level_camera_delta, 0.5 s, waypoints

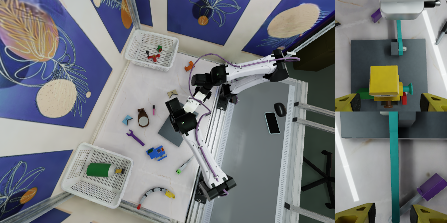R 199 771 266, -18 95 -26, -84 -1 54, 27. L 99 659 149, 28 87 41, 83 -1 -55, 49. Camera 847, -1 97 23, 100 1 0

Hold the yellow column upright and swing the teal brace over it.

R500500500500500500499 L503514511502498500499
